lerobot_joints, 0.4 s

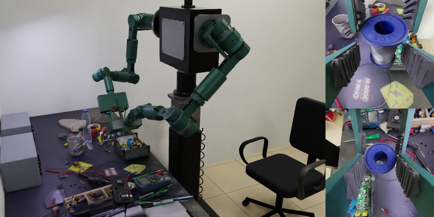R joints -89 83 81 -108 39 90 -59, 326 -107 238, 0 57 -82, 100 0 0, 39. L joints 46 83 -2 -72 -55 20 10, 328 -81 208, 1 -81 -59, -100 -1 0, 53. Torso joints 161. Base. Camera 774 1423 900, -39 -85 -34, -91 42 0
{"right_j1.pos": -88.6, "right_j2.pos": 83.0, "right_j3.pos": 81.3, "right_j4.pos": -107.6, "right_j5.pos": 39.0, "right_j6.pos": 90.4, "right_j7.pos": -58.7, "right_grip.pos": 49, "left_j1.pos": 46.0, "left_j2.pos": 83.1, "left_j3.pos": -2.3, "left_j4.pos": -72.1, "left_j5.pos": -55.3, "left_j6.pos": 19.6, "left_j7.pos": 10.2, "left_grip.pos": 66, "t1.pos": 160.7, "forward.pos": 0.0, "left.pos": 0.0, "turn_left.pos": 0.0}

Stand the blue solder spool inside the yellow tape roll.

{"right_j1.pos": -88.6, "right_j2.pos": 83.0, "right_j3.pos": 81.3, "right_j4.pos": -107.6, "right_j5.pos": 39.0, "right_j6.pos": 90.5, "right_j7.pos": -58.7, "right_grip.pos": 0, "left_j1.pos": 46.8, "left_j2.pos": 78.5, "left_j3.pos": -5.4, "left_j4.pos": -80.3, "left_j5.pos": -52.2, "left_j6.pos": 23.8, "left_j7.pos": 8.0, "left_grip.pos": 66, "t1.pos": 160.7, "forward.pos": 0.0, "left.pos": 0.0, "turn_left.pos": 0.0}
